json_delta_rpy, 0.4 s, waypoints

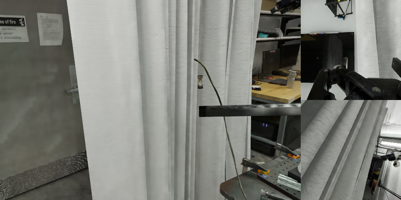R 433 -272 630, 86 6 -50, -7 100 0, 88. Camera -302 865 548, 83 -47 -30, -50 -87 0

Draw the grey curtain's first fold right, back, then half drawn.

{"arm": {"position": {"x": 0.0, "y": 0.8, "z": -1.3}}}
